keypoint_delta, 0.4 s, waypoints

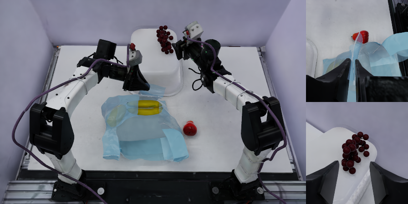R 102 685 694, -54 0 84, 83 -17 53, 52. L -28 722 501, 95 29 -7, -2 -19 -98, 6. Camera 974, -1 86 51, 100 1 0

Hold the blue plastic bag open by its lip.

R553479456464527434428543462 L500499500500502505500500493
